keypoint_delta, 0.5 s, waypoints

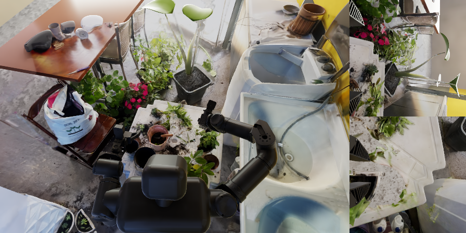R 236 1093 680, 17 92 36, 91 -1 -41, 33. L -236 998 628, 17 29 94, 98 0 -17, 94. Camera 1257, 2 82 57, 100 -3 0

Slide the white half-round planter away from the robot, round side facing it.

R507514499498498503504500495
